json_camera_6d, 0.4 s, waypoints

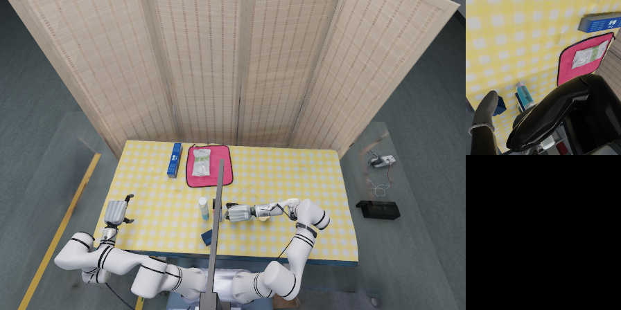R 3 274 1262, -24 8 97, -90 35 -25, 50, tips -15 93 126, -25 134 137, -30 87 92, -42 91 72, -59 88 68. L -474 252 1183, 45 5 89, -4 -100 8, 99, tips 11 66 139, 22 155 138, 32 82 94, 39 80 74, 53 87 60. Camera 1418, 3 -54 -84
{"right": {"position": [0.003, 0.274, 1.262], "rotation": [0.356, 0.934, 0.011, -0.904, 0.347, -0.250], "gripper": 0.050, "thumb": [-0.015, 0.093, 0.126], "index": [-0.025, 0.134, 0.137], "middle": [-0.030, 0.087, 0.092], "ring": [-0.042, 0.091, 0.072], "little": [-0.059, 0.088, 0.068]}, "left": {"position": [-0.474, 0.252, 1.183], "rotation": [-0.893, 0.070, 0.445, -0.040, -0.996, 0.076], "gripper": 0.099, "thumb": [0.011, 0.066, 0.139], "index": [0.022, 0.155, 0.138], "middle": [0.032, 0.082, 0.094], "ring": [0.039, 0.080, 0.074], "little": [0.053, 0.087, 0.060]}}

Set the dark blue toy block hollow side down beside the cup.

{"right": {"position": [-0.033, 0.334, 1.266], "rotation": [0.373, 0.928, 0.013, -0.893, 0.363, -0.266], "gripper": 0.068, "thumb": [-0.016, 0.090, 0.129], "index": [-0.025, 0.139, 0.137], "middle": [-0.030, 0.087, 0.092], "ring": [-0.042, 0.091, 0.072], "little": [-0.059, 0.088, 0.068]}, "left": {"position": [-0.474, 0.252, 1.182], "rotation": [-0.893, 0.071, 0.445, -0.040, -0.996, 0.078], "gripper": 0.103, "thumb": [0.011, 0.066, 0.139], "index": [0.022, 0.155, 0.138], "middle": [0.032, 0.081, 0.094], "ring": [0.039, 0.080, 0.074], "little": [0.053, 0.087, 0.060]}}
